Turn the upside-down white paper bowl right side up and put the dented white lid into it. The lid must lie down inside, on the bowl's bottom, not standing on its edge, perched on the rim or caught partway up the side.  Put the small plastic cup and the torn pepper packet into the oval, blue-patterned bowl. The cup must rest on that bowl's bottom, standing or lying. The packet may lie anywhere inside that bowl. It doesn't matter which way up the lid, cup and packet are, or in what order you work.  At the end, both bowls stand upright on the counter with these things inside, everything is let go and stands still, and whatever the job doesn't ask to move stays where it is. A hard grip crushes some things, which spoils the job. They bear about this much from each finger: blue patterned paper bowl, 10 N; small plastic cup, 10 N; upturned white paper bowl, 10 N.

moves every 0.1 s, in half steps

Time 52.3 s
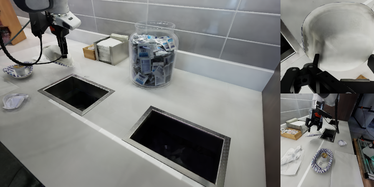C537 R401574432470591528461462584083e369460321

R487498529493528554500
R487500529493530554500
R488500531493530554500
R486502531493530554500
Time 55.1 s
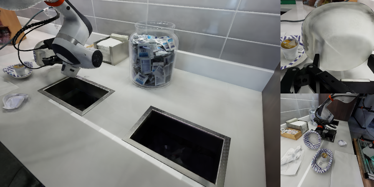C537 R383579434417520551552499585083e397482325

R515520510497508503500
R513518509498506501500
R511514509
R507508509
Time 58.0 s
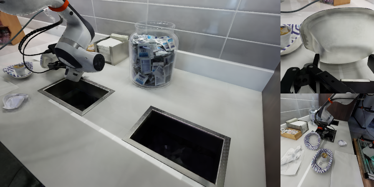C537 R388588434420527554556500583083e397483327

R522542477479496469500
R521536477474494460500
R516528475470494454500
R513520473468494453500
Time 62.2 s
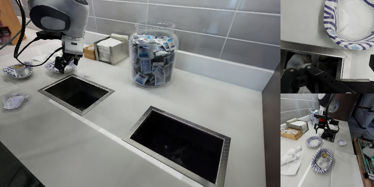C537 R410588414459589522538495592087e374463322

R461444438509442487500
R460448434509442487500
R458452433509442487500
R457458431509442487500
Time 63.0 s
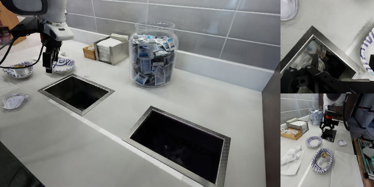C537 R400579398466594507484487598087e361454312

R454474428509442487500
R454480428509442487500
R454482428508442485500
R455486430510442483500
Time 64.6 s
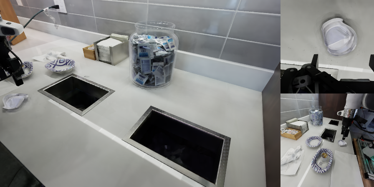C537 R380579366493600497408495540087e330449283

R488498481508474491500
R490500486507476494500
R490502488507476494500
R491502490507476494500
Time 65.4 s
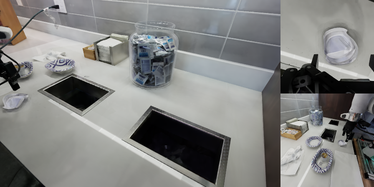C537 R377582361499600499403500524087e326450278

R499492502504490499500
R499490504504492499500
R500490506504492499500
R499490504504492499500
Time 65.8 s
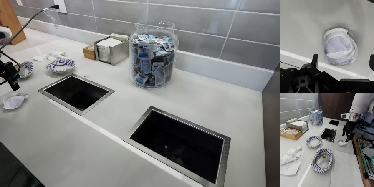C537 R377582361500600499402500522087e326451277

R499490504504494499500
R499494502
hold
hold
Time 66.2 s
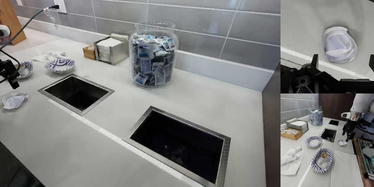C537 R377581362501600500402501520087e325451276

hold
hold
hold
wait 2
R501512502
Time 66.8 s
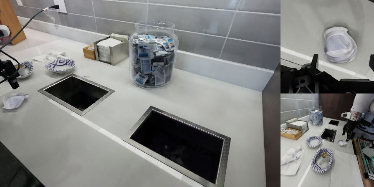C537 R377581362501600501402500520087e325451276

R501524502
R500544500
R498558501
R496552501
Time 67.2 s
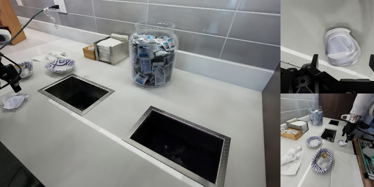C537 R378585361501600502402501520087e327450278

R497550503
R496546507
R498544507
R497534505
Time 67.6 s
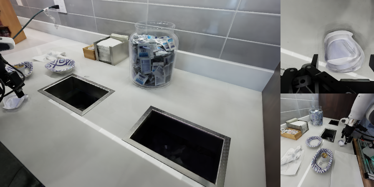C537 R377591361501600502402500520087e331449284

R497530505
R497526505
R499526504
R499526502
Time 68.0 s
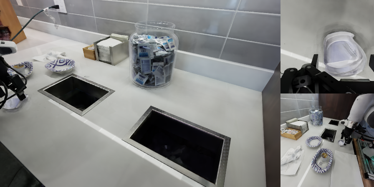C537 R377594361500600502402500520087e334449287

R499526502
R499528502
R501522502
R501516502496500501473
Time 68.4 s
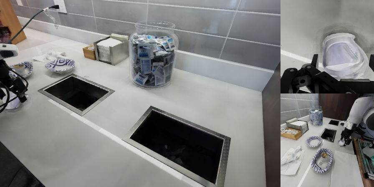C537 R377596362500600502402500520086e336448290

R501512502496500501473
R502508501498500501475
R503506503498500501485
R503506503498500501494
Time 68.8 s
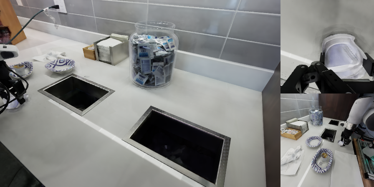C537 R377597361500600502402500520066e336448290

R503506503498500501494
R503506503498500501494
R502506501
R502506501
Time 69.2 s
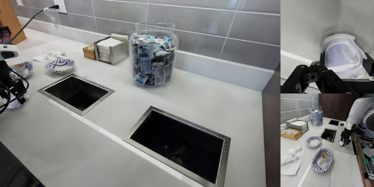C537 R377597362500600501402500520066e336448291

R500506500
R500506500
R500506500
R500506500
R500506500
R500506500
R500506500
R500506500
R500506500
R500506500
R500492500
R500478500
R501454502498492501490
R501428504498484501490
R507398523498472501490
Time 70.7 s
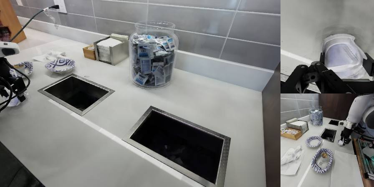C537 R377593363499600500401499515066e335448289

R511378538500464500490
R513390559500462500490
R513410573500462500490
R513432580501464502490
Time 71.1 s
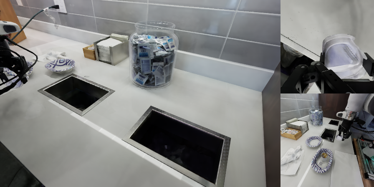C537 R380579372501600502400501497066e332449284

R506458559499474502490
R508478564497474505490
R510490572495472506490
R513492588495468506490
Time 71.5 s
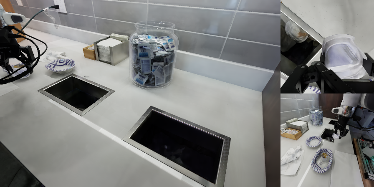C537 R382575381502600503401502484066e336448289

R510494572495476506490
R511496576495474504490
R515496581495472504490
R516494591495468504490
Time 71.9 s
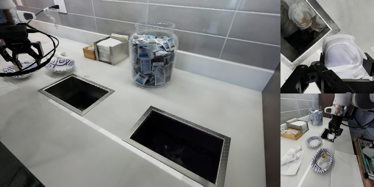C537 R385575392501600503404502471066e342449298

R511494574495474504490
R514496577495474504490
R515496581495472504490
R516494593495468504490
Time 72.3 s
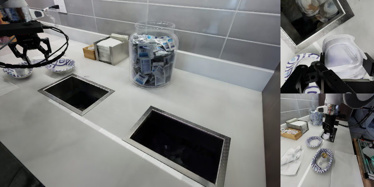C537 R387576403500600502409501458066e349450306

R511494574494474502490
R512496578494474502490
R513498582494470502490
R515496587496470501490
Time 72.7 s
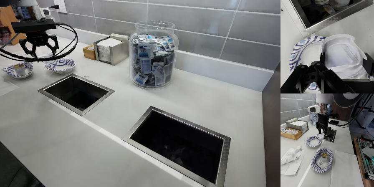C537 R390576414500600502415501447066e354453315

R511494574496474501490
R509500566496478501490
R506504557494480502490
R504504551494480502490
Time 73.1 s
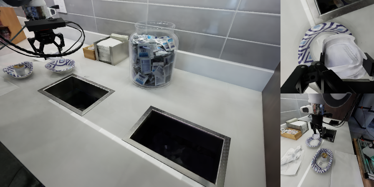C537 R393577423500600502422501438066e358457321

R503502545494482502490
R500500537496486501490
R499498532496488501490
R498496528496488501490
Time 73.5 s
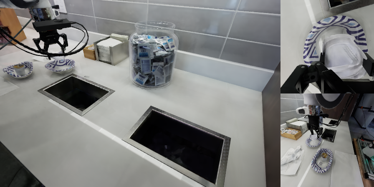C537 R394579428499600502426500433066e361459326

R495494524496490499490
R495494524496490499490
R494494523496490499490
R494494516496492499490
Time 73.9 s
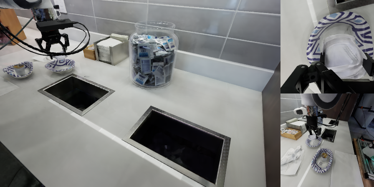C537 R394580431499600502428500431066e362461328

R495492510496494501490
R493490506
R493488504
R492488502
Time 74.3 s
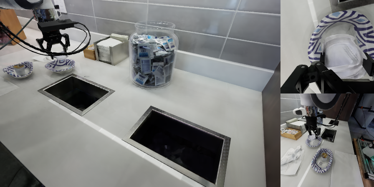C537 R395580432499600501429500430066e363461329

R492488502
R492488502
R493492504
R496496501
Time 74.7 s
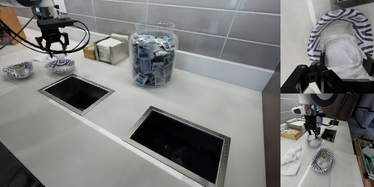C537 R393579432499600500430499429066e363461329

hold
hold
hold
hold
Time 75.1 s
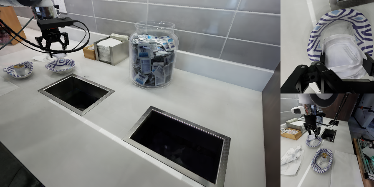C537 R394579432499600500430499429066e362462329

hold
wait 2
R498516501
R498528501
R498546501
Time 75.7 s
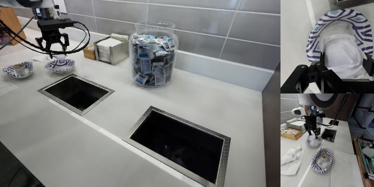C537 R393580432498600499430498429066e363462330

R499552502
R501552504
R501538504
R502530501
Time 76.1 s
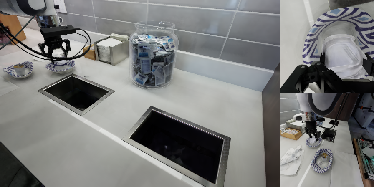C537 R393587432497600498430496429066e364464333

R502524501505500494490
R504522501505500494490
R504522499505500494490
R504520499503500495490
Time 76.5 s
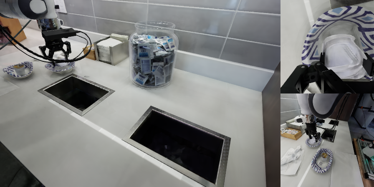C537 R393590432497600499430497429065e365465334

R503520497
R504520499503502495490
R502518499505502494490
R504514499505502494490
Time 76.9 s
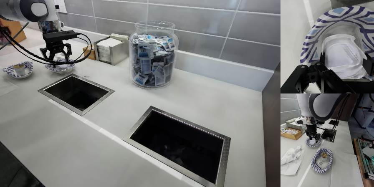C537 R393592432497600499430497428065e365466335

R502508499503502495490
R504504499503502495514
R504502499503502495510
R504502499503502495510
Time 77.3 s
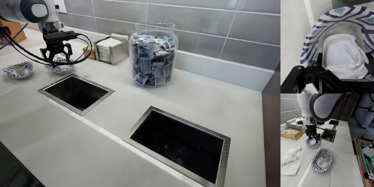C537 R393593432498600499430498428075e366466335

hold
R499502496
R499500496
R499498496
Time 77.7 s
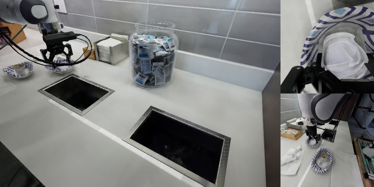C537 R393594432499600500430499429075e366466335

R499496498
R499494498
R499494498
R499494498
R499496498
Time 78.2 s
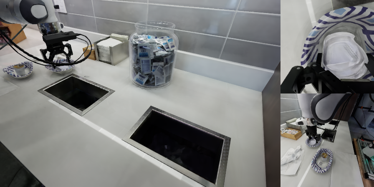C537 R394594432499600500430499429075e365466335

R499498496
hold
hold
hold
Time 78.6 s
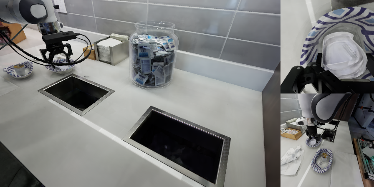C537 R393593432499600500430499429075e365466334

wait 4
R500488500
R500478500
R500456500
R498440499
R496420495
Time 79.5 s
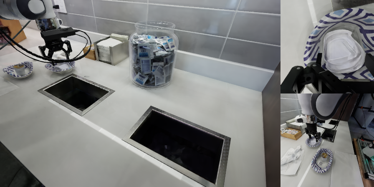C537 R394588432501600500430501429075e364464332

R494404493
R487392477
R479386462
R470390440500500506500
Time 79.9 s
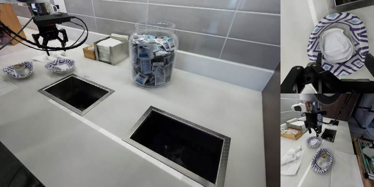C537 R393573429502600500429502430075e359459325

R463398421500498506500
R468432432500498506500
R476462453500496506500
R482488474500496508500
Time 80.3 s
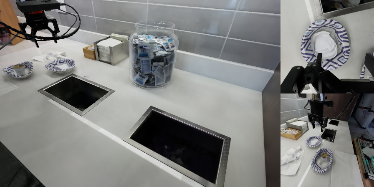C537 R391562421503600500428502430075e353453315

R487502489500496508500
R489506497500496508500
R492504502500496508500
R493500504502498506500
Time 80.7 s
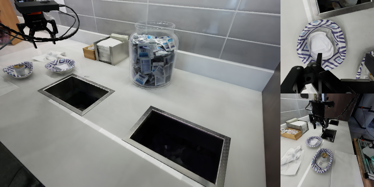C537 R389562420501600500429500429075e353453314

R497500505
R497500505
R499500504
hold
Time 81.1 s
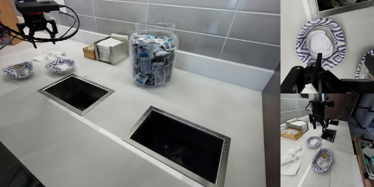C537 R389562420499600500429500429075e353453314

hold
hold
hold
hold
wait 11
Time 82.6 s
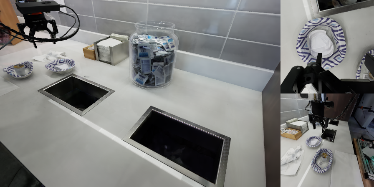C537 R389563420499600500429500429075e353453315

hold
hold
hold
hold
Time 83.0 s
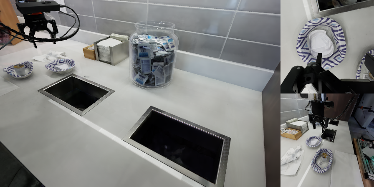C537 R389563421499600500429500429075e353453315

done
